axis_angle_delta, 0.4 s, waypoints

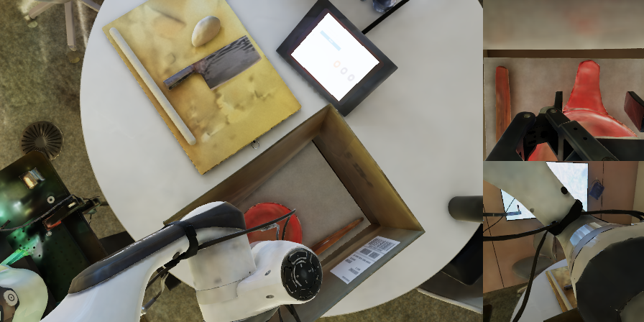R 499 -205 173, -26 1 -97, -3 100 1, 65. Camera 555 -66 933, 11 7 -99, 85 -53 5

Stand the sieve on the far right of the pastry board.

position: -0.6 -0.1 -4.4; rotation: -0.40 0.08 -0.91 1.9; gripper: 6.4
